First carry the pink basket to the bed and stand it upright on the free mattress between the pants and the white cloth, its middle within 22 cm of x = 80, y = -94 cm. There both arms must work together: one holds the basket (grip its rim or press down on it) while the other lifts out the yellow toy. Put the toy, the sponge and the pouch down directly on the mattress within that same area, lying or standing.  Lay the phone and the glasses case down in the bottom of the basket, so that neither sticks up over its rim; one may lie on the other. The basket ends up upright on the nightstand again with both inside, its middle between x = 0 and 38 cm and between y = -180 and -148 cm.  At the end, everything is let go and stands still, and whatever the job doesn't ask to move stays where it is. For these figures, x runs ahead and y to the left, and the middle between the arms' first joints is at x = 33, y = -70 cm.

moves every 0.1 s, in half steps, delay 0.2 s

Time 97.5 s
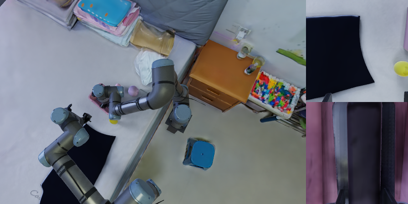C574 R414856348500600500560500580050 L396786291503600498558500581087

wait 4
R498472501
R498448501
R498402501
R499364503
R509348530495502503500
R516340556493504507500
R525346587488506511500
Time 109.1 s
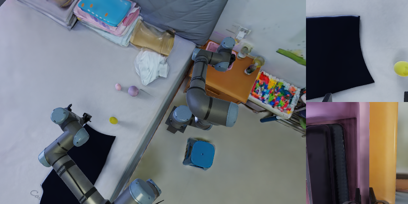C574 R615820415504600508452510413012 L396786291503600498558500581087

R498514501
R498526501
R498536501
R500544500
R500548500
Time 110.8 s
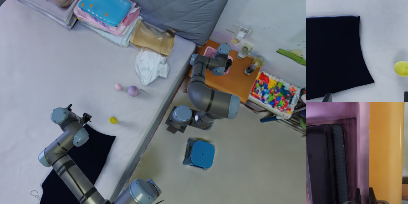C574 R615838415504600508451509413012 L396786291503600498558500581087

R498548501
R498548501
R499550498
R499540498
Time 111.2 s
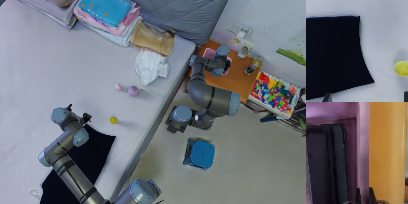C574 R615843415504600508451509413012 L396786291503600498558500581087

R499532498
R499526498
R498520501
R498518501
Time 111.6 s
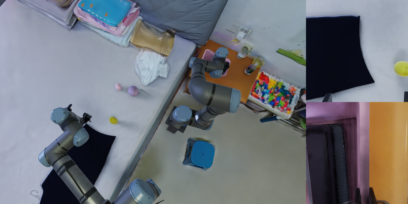C574 R615848415504600508451509413012 L396786291503600498558500581087

R498514501
R498510501
R499508498500500500528
R499506498499500498527
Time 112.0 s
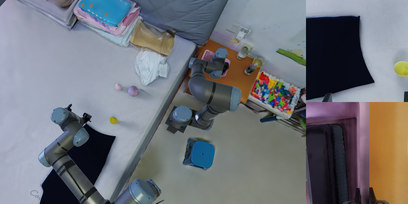C574 R615850415504600508451509413012 L396786291503600498558500581087

R499504498499500498527
R499504498499500498527
R499502498500498500526
R499502498500498500509
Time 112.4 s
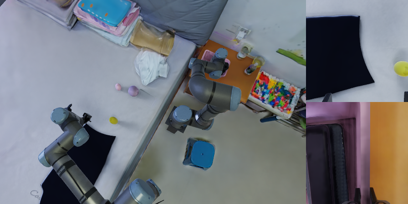C574 R615850415504600508451509413022 L396786291503600498558500581087

hold
hold
hold
hold
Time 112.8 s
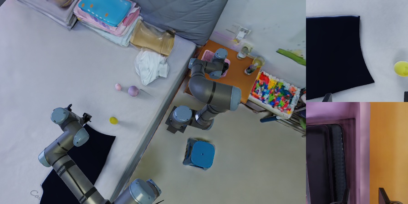C574 R615851415505600508452509413039 L396786291503600498558500581087

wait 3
R499480498
R498460497
R496424493
R494396492
R490374485
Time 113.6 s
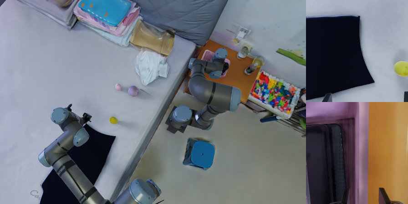C574 R615849414504600508452509413040 L396786291503600498558500581087

R487362477
R484358472500500500540
R481356469500500500540
R486390476500500500540
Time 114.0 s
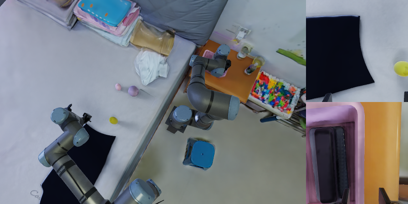C574 R614835413504600508452509413040 L396786291503600498558500581087

R490424482500500500540
R493456490502500499540
R497476495502500499524
R499488498502500499509
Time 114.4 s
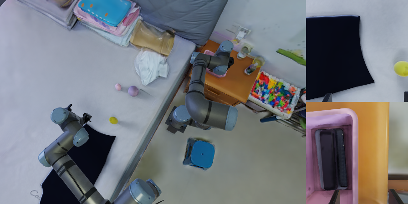C574 R612822410504600508452509413071 L396786291503600498558500581087

R500494500500500500508
R501498502500500500505
hold
hold
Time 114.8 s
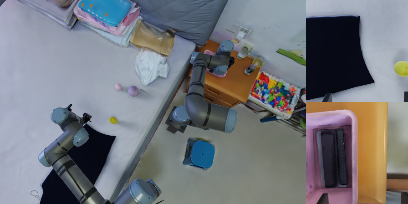C574 R612819409504600508452510413087 L396786291503600498558500581087

R501504502
R500504500
hold
hold
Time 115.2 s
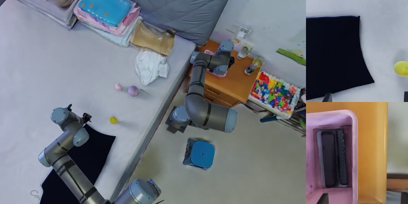C574 R612819409504600508452510413087 L396786291503600498558500581087

hold
hold
hold
hold
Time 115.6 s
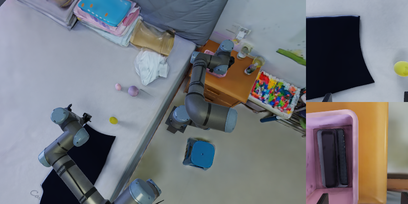C574 R612819409504600508452510413087 L396786291503600498558500581087

hold
hold
hold
hold
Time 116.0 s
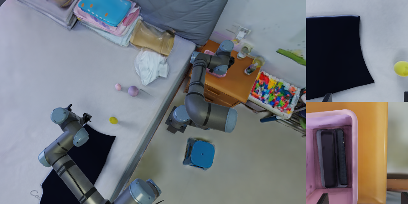C574 R612819409504600508452509413087 L396786291503600498558500581087

done
